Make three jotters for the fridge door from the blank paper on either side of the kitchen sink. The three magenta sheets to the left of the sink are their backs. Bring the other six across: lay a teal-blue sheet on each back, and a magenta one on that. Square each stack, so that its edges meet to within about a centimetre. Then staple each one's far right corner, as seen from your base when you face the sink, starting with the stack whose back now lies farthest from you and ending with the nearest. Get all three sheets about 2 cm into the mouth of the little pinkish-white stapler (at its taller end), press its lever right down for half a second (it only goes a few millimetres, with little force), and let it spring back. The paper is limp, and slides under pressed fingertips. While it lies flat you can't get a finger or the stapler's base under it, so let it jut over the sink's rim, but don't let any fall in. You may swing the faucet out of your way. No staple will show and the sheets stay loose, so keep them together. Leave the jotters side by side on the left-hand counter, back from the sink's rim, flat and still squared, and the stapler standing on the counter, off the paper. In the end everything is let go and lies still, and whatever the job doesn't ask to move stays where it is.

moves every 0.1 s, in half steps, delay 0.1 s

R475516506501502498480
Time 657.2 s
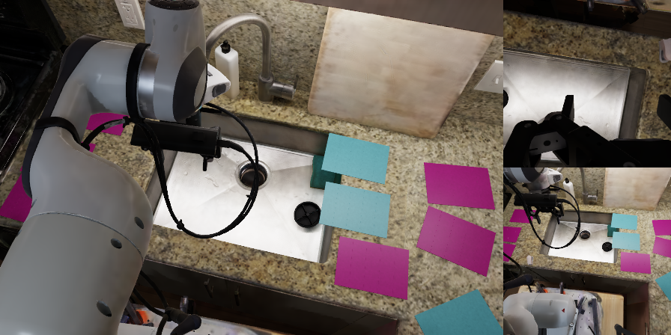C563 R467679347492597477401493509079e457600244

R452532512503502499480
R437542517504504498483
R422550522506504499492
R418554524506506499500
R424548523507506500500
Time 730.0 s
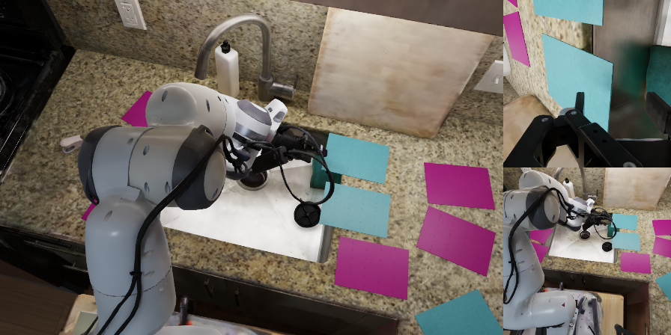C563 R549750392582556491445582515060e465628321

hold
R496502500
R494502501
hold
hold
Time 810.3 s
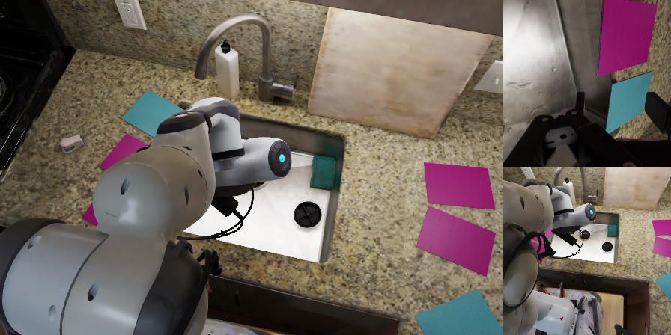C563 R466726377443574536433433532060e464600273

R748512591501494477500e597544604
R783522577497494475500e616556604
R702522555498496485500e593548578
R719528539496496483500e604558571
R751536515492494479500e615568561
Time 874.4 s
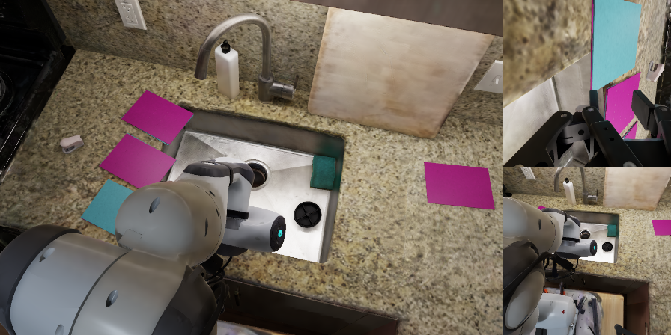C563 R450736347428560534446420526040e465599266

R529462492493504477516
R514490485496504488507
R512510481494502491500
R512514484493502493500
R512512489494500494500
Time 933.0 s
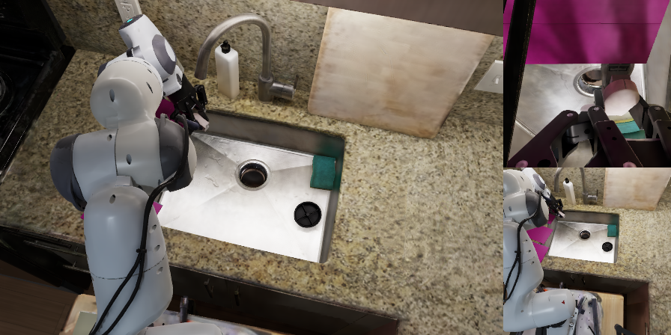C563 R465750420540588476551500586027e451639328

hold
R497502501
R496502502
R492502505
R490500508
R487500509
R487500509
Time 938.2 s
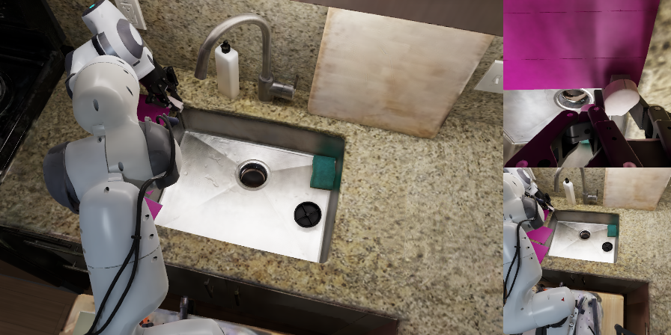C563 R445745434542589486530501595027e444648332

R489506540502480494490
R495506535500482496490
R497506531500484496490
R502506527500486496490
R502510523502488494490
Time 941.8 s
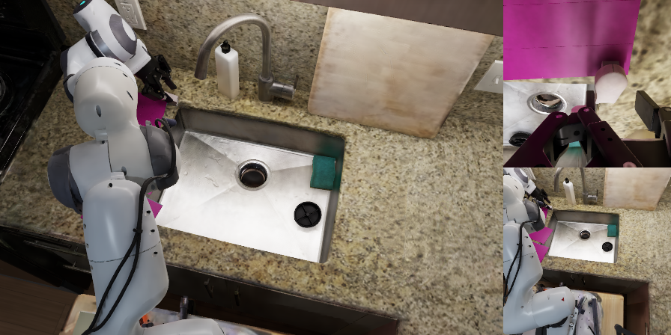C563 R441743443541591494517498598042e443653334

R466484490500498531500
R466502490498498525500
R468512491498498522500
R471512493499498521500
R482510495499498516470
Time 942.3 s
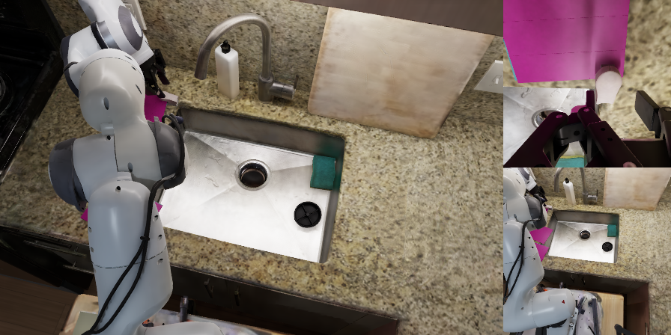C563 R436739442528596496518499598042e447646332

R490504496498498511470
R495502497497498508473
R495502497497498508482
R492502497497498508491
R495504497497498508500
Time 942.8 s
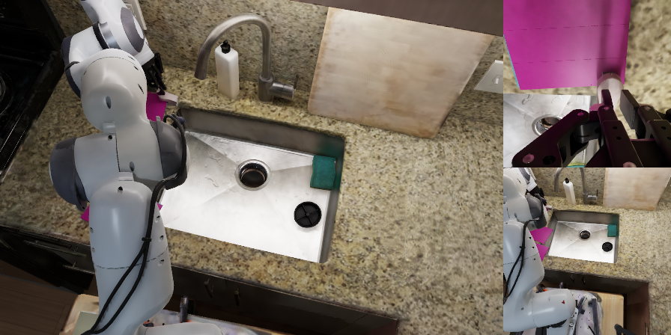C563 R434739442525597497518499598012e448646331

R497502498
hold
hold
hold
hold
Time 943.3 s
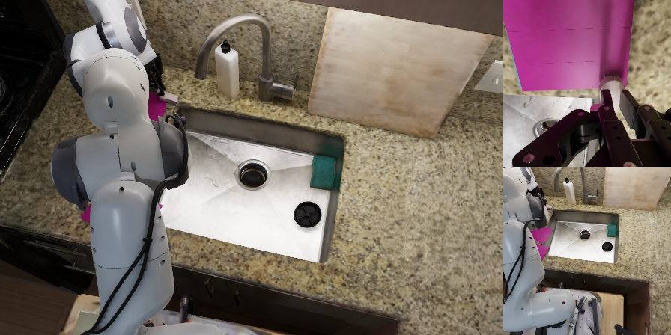C563 R434740442522598496517500599012e448645331

hold
R500506500
R502512501
R502516501
R502514501
R502510504
R502506504
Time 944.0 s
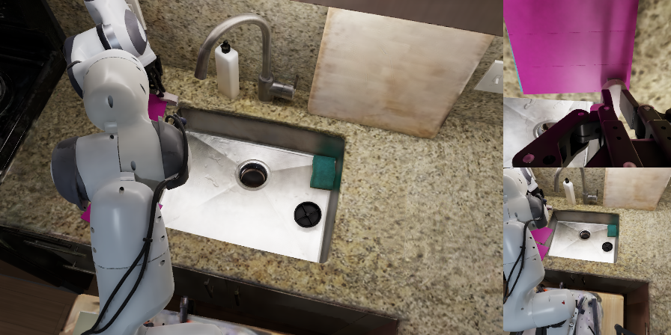C563 R434741441521598496517501599012e448645331

R501504506
R501504506
R501504506
R501504506
R501504506
R501504506
R501504506
R501504506
R501504506
R501504506
R502504504
R502504504
R503504502
hold
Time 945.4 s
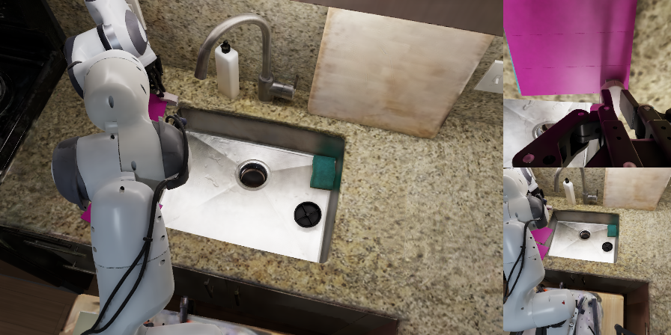C563 R434741442521598496517501599012e448646332

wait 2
R493524496
R484542495497500498500
R478554493
R478554493
R475566491
R470574491496498500500
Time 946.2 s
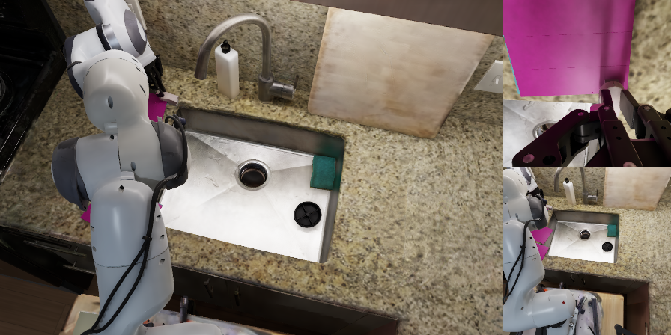C563 R434742442522597496518500598012e448647332

R469582490
R467586489
R464592489
R463596488493500503500
R461600487493500503500
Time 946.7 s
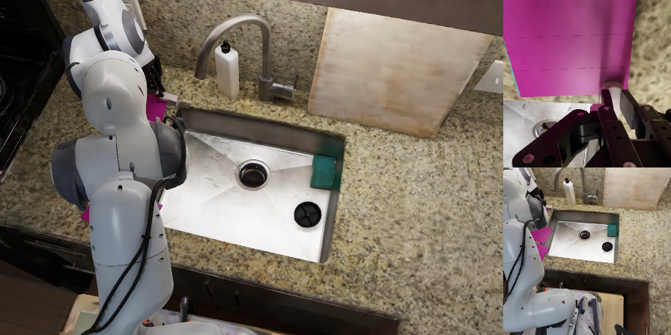C563 R433742442524597495517501598012e447648332

R459606486495500504500
R459606486495500504500
R459604486495500504500
R460602484497498505500
R462602485496498507500
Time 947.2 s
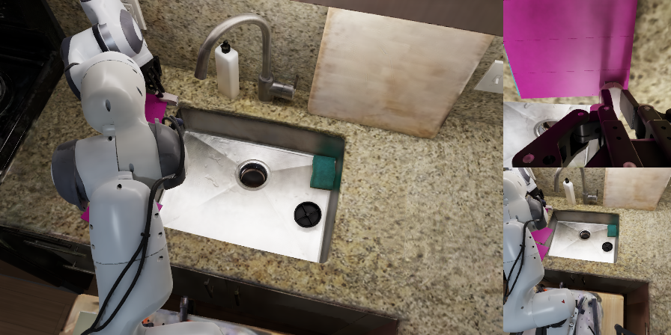C563 R433742442525597494518501598012e446650333

R462602485496498507500
R462602485496498507500
R462602485496498507500
R462602485496498507500
R462602485496498507500
R462602485496498507500
R462602485496498507500
R457608485496498507500
R456616484496498507500
R456614484496498507500
R456614484496500507500
R456614484496500507500
R456614484496500507500
R456614484496500507500
R456614484496498507500
R456614484496498507500
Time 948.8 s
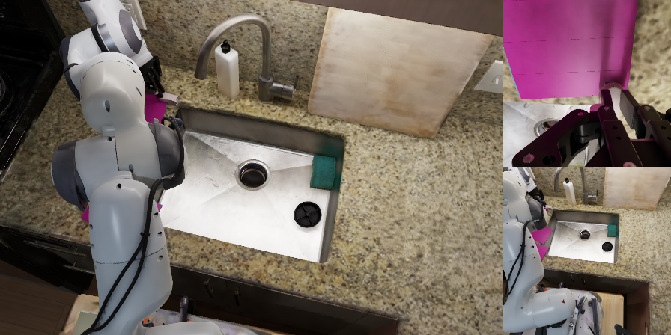C563 R433743442525597494518501598012e446650333

R456614484496498507500
R470582488497498508500
R485552490500498507500
R497522493502498508500
R509494496505498508500
R507486493503498507500
R507472488503498507500
R506466487500498507540
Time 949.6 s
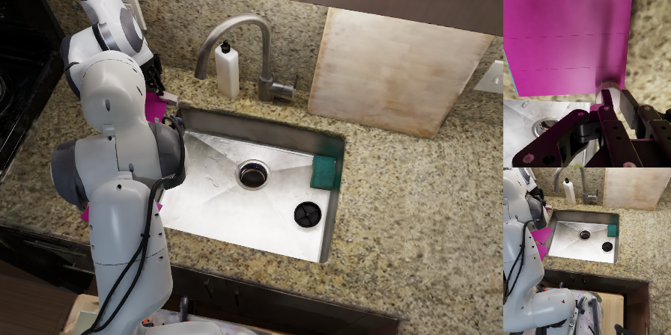C563 R434741443525597496518500598012e446649333

R501460487498498506540
R495464485497496505540
R490470482497496505540
R488476481497496505539
R490478479495496504531
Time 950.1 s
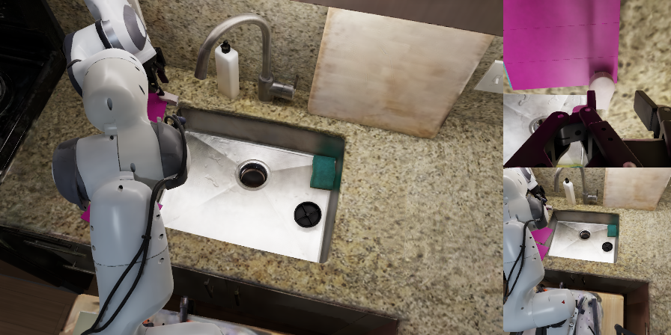C563 R435739444524597497519498598044e447648332

R490478479495496504522
R490478479495496504514
R491480480495496504505
R496484481
R500490486
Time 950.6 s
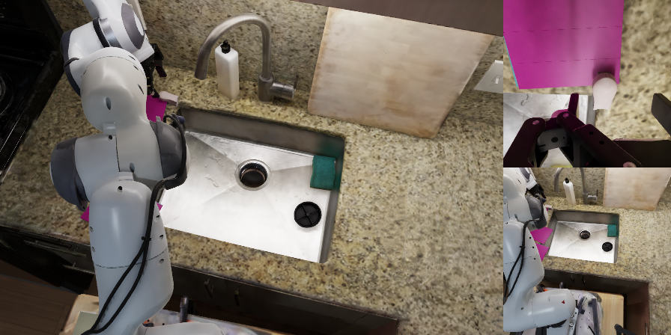C563 R434737443523597497517499598070e447646332

R504498490
R502504497
R502506501
R500504504
R498502506
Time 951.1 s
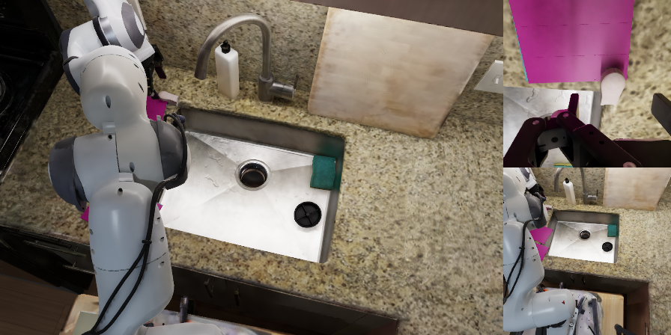C563 R434736441522597495517501599070e448644331

R498502506
R498502506
R498502506
R498502506
R498502506
R498502506
R498502506
R498502506
R498502506
R498502506
R498502506
R500502504
R500502504
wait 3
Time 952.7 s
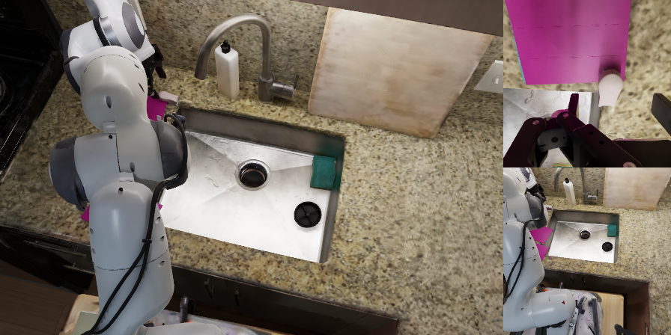C563 R434736442522597496517501599070e448645331

hold
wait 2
R517520492503500499500
R535540486506500499500
R551560480508500498500
R566568471508502495500
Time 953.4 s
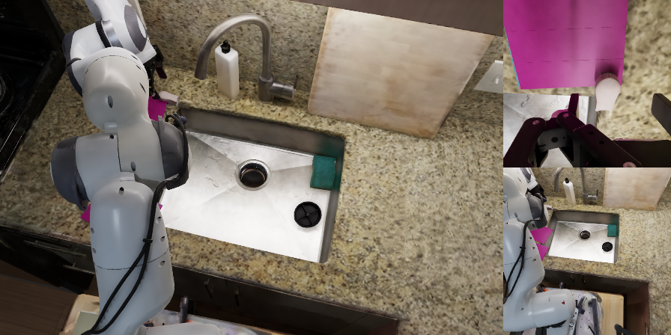C563 R435740443521598498516499599070e449645331

R561558467506502494500
R548544469504502493500
R524522473504502493500
R509508478503500492500
R502500482503500492500
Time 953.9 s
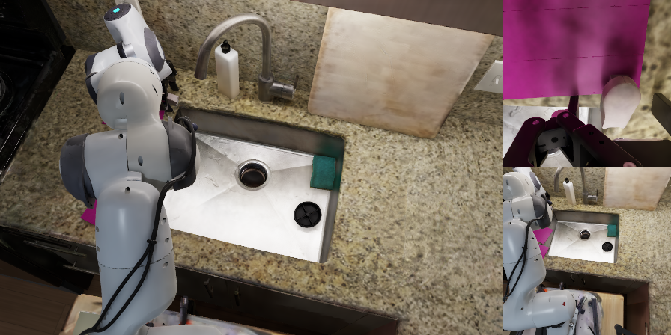C563 R441752441520598500517497599070e452645332

R498498485503500492500
R494498487502502494500
R493500489502502494500
R492502490502502494500
R491504492502502494500
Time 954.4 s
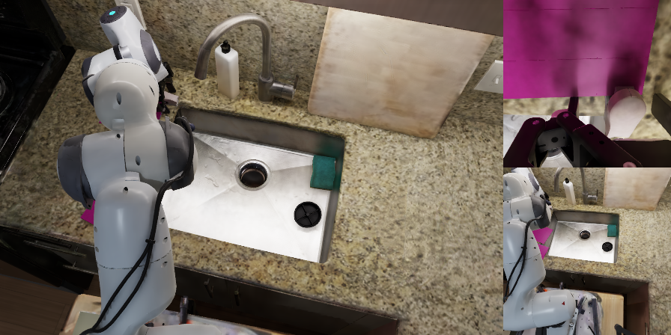C563 R438753441520598500516496599070e451645332

R490506494502502494500
R489506495502502494500
R487506499502502494500
R483506501502502494500
R479506503502502494500
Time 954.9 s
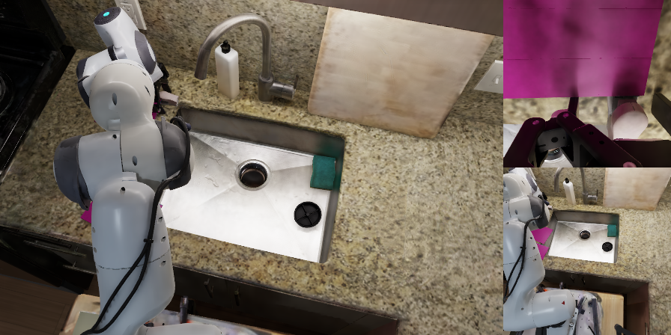C563 R435753441520598501516496599070e449645331

R476508504502502494500
R476508501500502493500
R476508501500502493500
R476508501499504494500
R477510502499504494500
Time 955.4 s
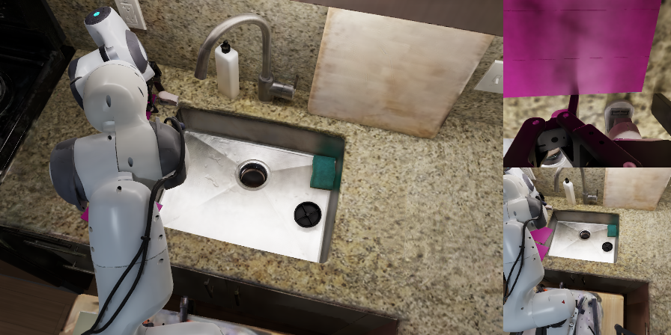C563 R429753442521598502516495599070e447647332

R502496497497504493500
R525484494496504491500
R546480491494504487500
R558480491494504484500
R561482494492502483500
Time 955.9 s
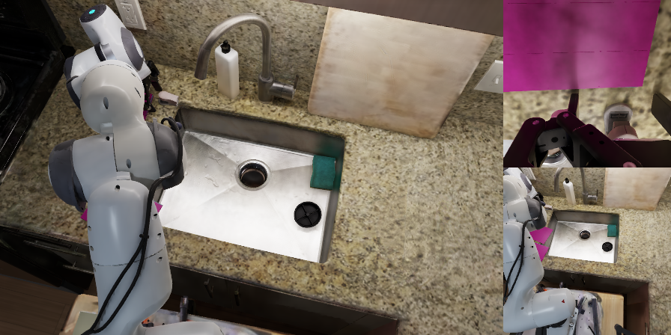C563 R429752442522597500517496599070e446648332

R551486494492500486500
R544488495494500487500
R540490497494498487500
R540492497494498487500
R539492499494498487500
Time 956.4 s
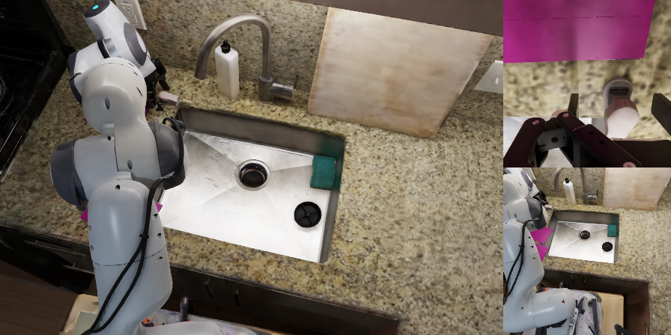C563 R435750441527596496518499598070e446649333

R539492499494498487500
R539492499494498487500
R534492498496498488500
R529494499498496489500
R524494499498496489500
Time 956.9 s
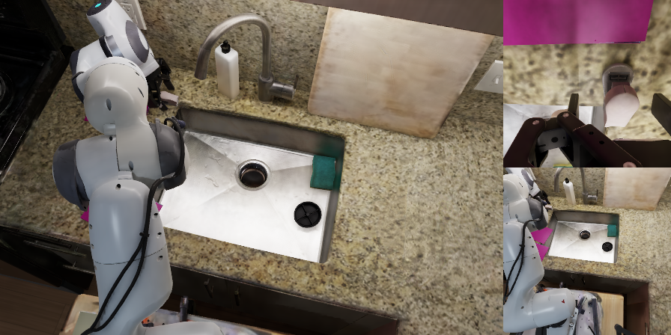C563 R438749441530595494518500598070e446650333

R521494497498496492500
R518494497498498492500
R518494497498498492500
R515494498497498493500
R510496499
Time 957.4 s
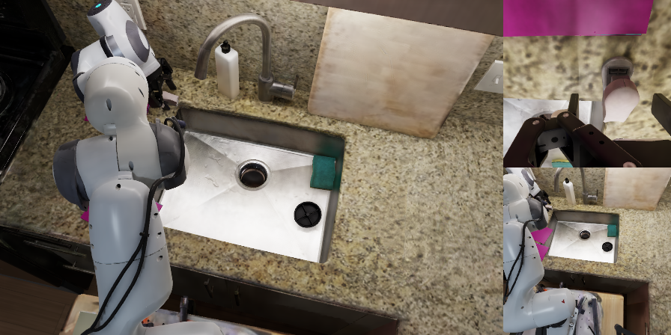C563 R440749441532595494518500598070e446650333

R503498499
hold
hold
hold
hold
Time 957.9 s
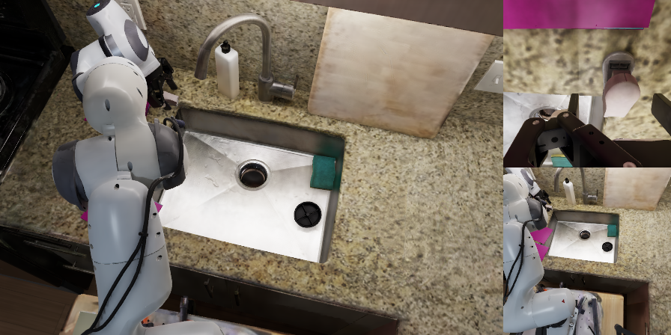C563 R441748441534594494517501599070e446650333

hold
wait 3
R500500500500500500460
R500500500500500500460
R500500500500500500460
R500500500500500500460
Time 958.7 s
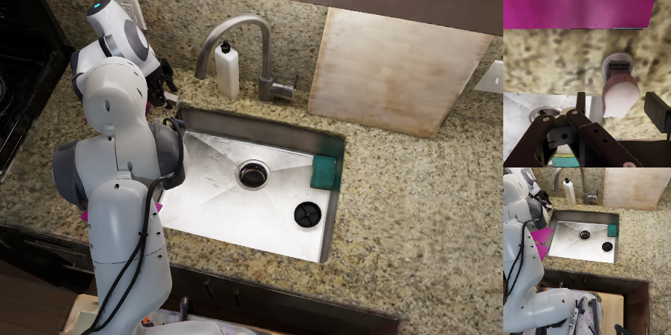C563 R441748441534594494517501599054e446650333

R500500500500500500460
R500500500500500500460
R500500500500500500469
R500500500500500500474
R500500500500500500474
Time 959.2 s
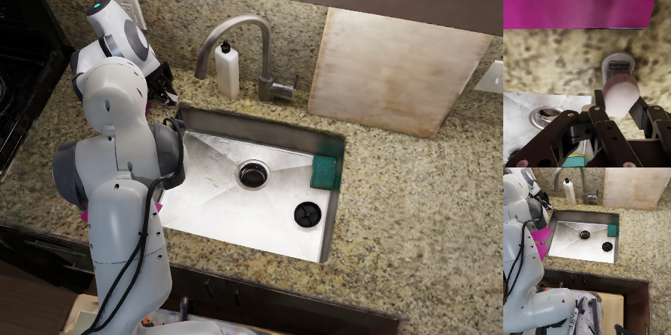C563 R441748441534594494517501599026e446650333

R500500500500500500474
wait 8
R506470494
R511438490500502500490
R518436460500506500490
R525442431502510501490
R524460421499512502490
R525480400501514503490
R523492392502516504490
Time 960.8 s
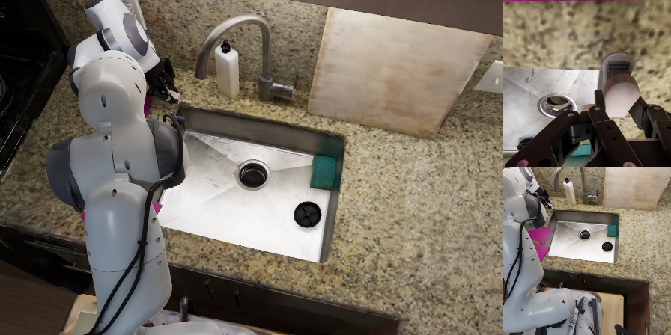C563 R444741437535593492519501598026e447644330

R521498388502516504490
R522496379502518504490
R523494377504520505490
R521492381504518505490
R522492379506520506490
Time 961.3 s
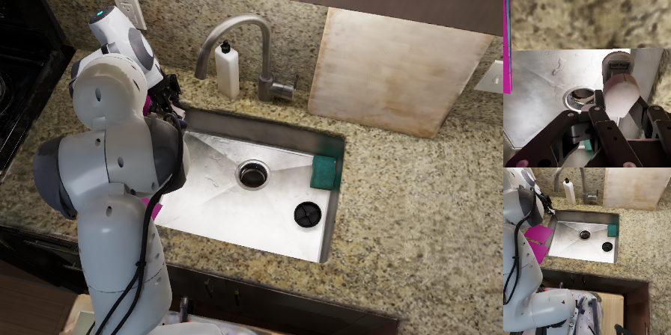C563 R449741421535593488528502596026e450630322

R521492376506520506490
R521494381506520506490
R520494378506520506490
R519494377505520508490
R515494382505520508490
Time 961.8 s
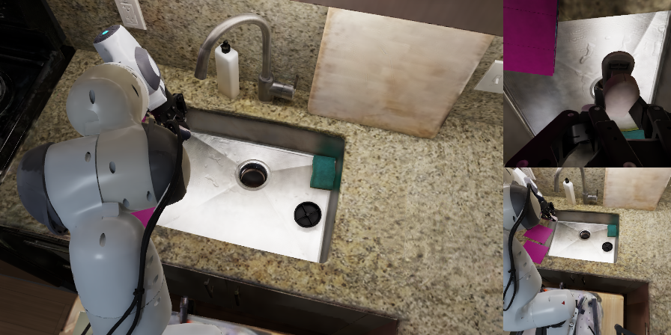C563 R454742405535592485536502593026e452620313

R517494380505520508490
R517494380507522507490
R515494386507522507490
R510504398507520507490
R506510412506516509490
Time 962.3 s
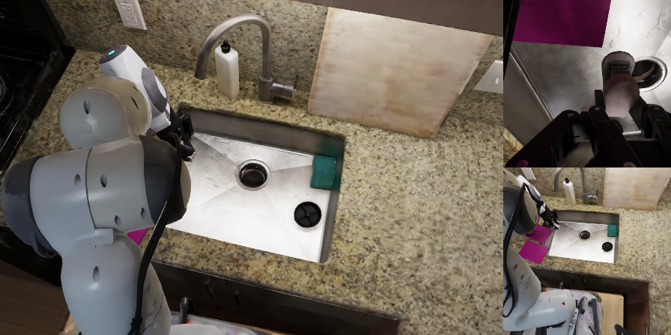C563 R458742388534592482544502590026e454613304

R501516427506514509490
R498512447506512509490
R495514464507510507490
R493514474507510507490
R491516480506508506490
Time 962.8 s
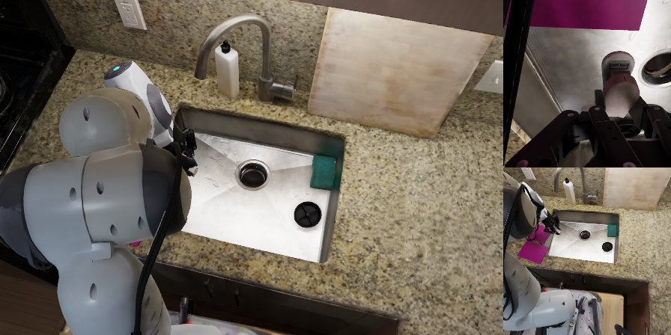C563 R459745380532593481547502588026e455610300

R492518483506508506490
R492520486506508506490
R491524487506506506490
R493526489506506506490
R495520490504506505490
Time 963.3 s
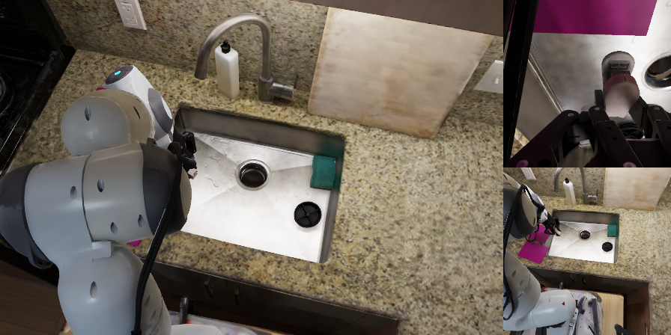C563 R459748379532593481548502588026e455610300

R495514490505506503490
R496510491505506503490
R495506492505506503490
R495504492505506503490
R495504492505506503490
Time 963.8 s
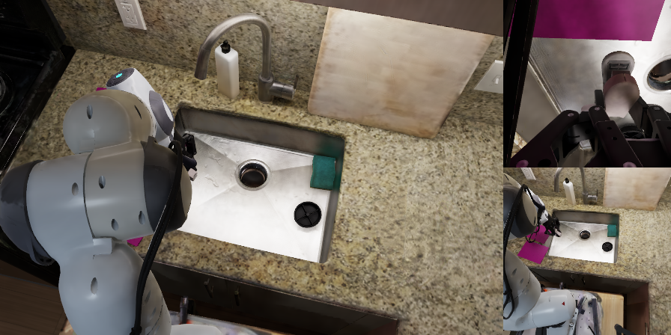C563 R459750379531593481548502588026e455611301

R496504491505506503490
R496502491503504502490
R498498492
R499494494
R498492496
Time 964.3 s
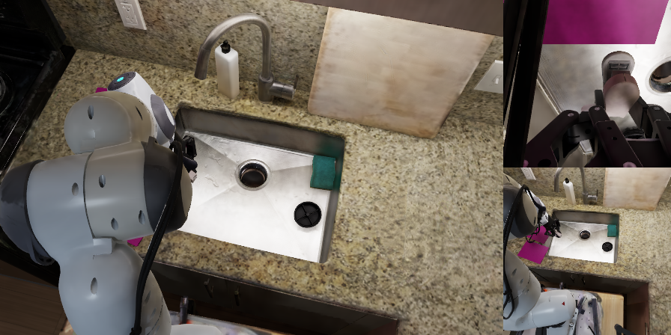C563 R458751378530594482550500586026e455611301

R499492497
R498494499
hold
hold
hold
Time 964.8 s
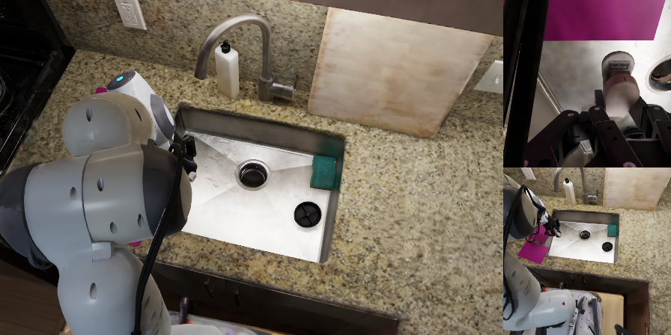C563 R458750378530594483551500586026e455610300

hold
R495502504
R492504509
R490504512
R485504516
R482506522
R480506525
R483508523
R488508519
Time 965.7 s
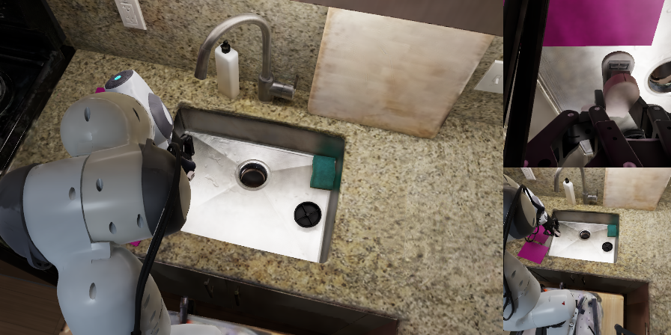C563 R457749379529594483550500586026e455610300

R490510515
R494510513
R493510512
R493508512
R494508510
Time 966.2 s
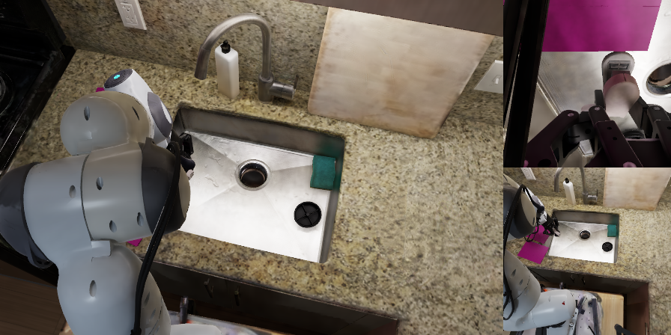C563 R456750380529594484550500586026e454611301

R496506507
R498502503
hold
hold
R501496498
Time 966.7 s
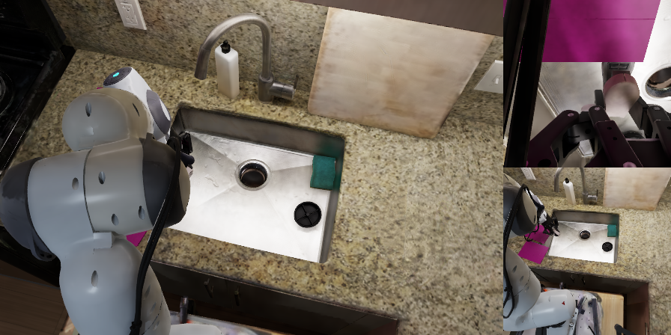C563 R455751381530594482550501587026e454612303

R499498497
R500498496
R500498496
R502498497
R502498497
R502498497
R502498497
R502498497
R502498497
R502498497
R502498497
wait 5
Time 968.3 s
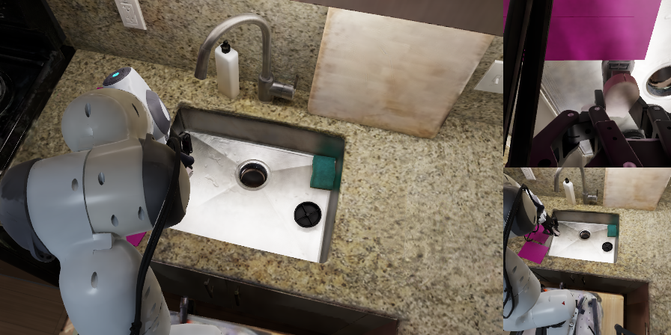C563 R455751381530594482550501586026e454612303

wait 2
R498500503
R495500504
R491500506
R487500509
R484500511
R480500513
R478500517
R478500517
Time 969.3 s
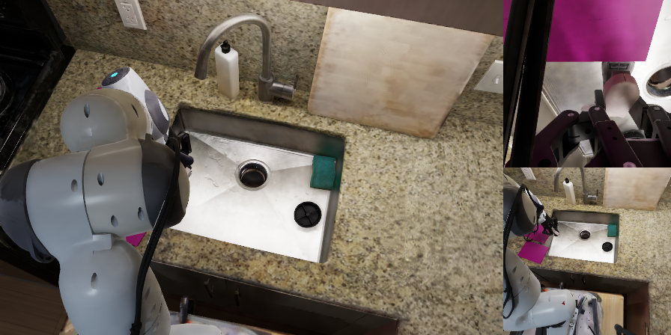C563 R454750381530594482550500586026e454612303

R480502516
R484504514
R488504511
R489504510
R489504510
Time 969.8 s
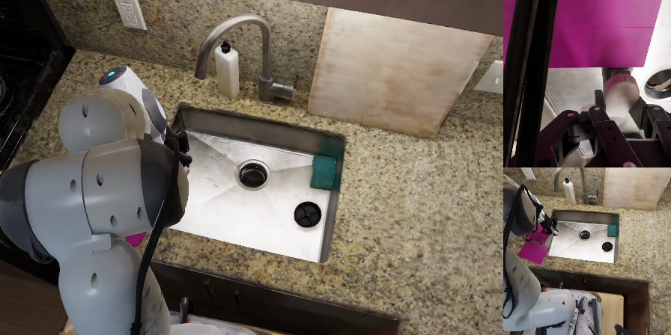C563 R453750381530594483550500587026e454612303

R491506511
R493508507
R497508505
R501506503
hold
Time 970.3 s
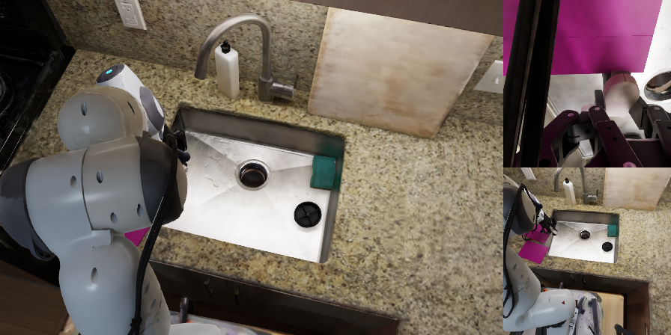C563 R452750383530594482550500586026e453613304

hold
hold
R503496499
R501496498
R501498498
R501498498
R501498498
R501498498
R501498498
R501498498
R501498498
R501498498
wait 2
R501498498
R497498501500498500490
R494498506500496500490
R490498508
R485500512500494500490
R481500514500492500490
R480500516499492502490
